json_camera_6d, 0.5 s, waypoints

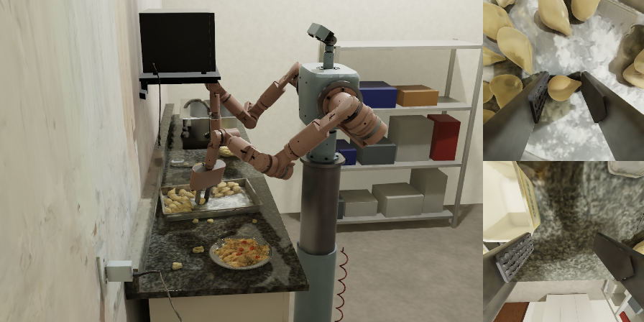R -123 -48 2312, 2 93 36, -9 -35 93, 82. L -170 165 2009, -22 79 57, 77 -22 60, 39. Camera 863, 0 -94 -34
{"right": {"position": [-0.123, -0.048, 2.312], "rotation": [-0.995, 0.048, -0.083, -0.095, -0.352, 0.931], "gripper": 0.082}, "left": {"position": [-0.170, 0.165, 2.009], "rotation": [-0.600, -0.571, 0.561, 0.770, -0.221, 0.599], "gripper": 0.039}}

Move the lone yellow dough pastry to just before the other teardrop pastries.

{"right": {"position": [-0.123, -0.048, 2.312], "rotation": [-0.995, 0.048, -0.083, -0.095, -0.352, 0.931], "gripper": 0.082}, "left": {"position": [-0.169, 0.167, 2.009], "rotation": [-0.597, -0.570, 0.564, 0.773, -0.220, 0.595], "gripper": 0.054}}
